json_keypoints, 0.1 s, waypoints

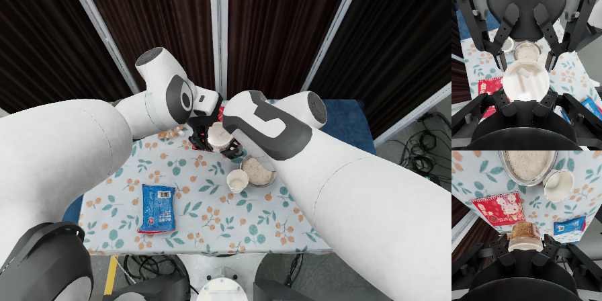R 521 -17 192, 16 55 -82, -96 28 0, 85. L 534 26 175, -12 -40 -91, -96 27 1, 77. Camera 188 -23 878, 39 1 -92, 5 -100 1
{"right": {"points": [502.1, -82.9, 290.6, 571.2, -31.8, 191.8, 470.3, -2.9, 191.9]}, "left": {"points": [548.4, 74.5, 283.4, 487.2, 39.2, 174.9, 580.4, 12.6, 174.3]}}

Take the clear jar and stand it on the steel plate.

{"right": {"points": [502.9, -79.0, 283.0, 572.2, -27.6, 184.4, 471.3, 1.1, 184.3]}, "left": {"points": [548.6, 75.1, 283.2, 506.4, 34.4, 174.7, 561.3, 18.6, 174.3]}}
